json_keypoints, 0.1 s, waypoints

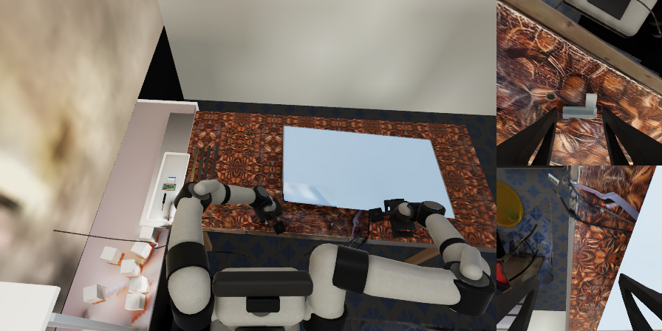R 286 -489 162, 0 0 -100, 100 1 0, 89. L 367 -48 15, -2 0 -100, -44 90 1, 49. Camera -94 23 1205, 52 1 -86, 1 -100 -1
{"right": {"points": [286.2, -488.8, 281.9, 232.0, -490.0, 161.8, 341.0, -488.3, 162.0]}, "left": {"points": [369.0, -48.6, 135.1, 352.0, -17.0, 15.5, 382.1, -79.2, 14.7]}}

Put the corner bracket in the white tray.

{"right": {"points": [286.6, -489.0, 282.2, 232.3, -490.3, 162.1, 341.2, -488.6, 162.2]}, "left": {"points": [369.1, -48.9, 131.1, 353.3, -17.9, 11.2, 382.9, -80.0, 11.0]}}
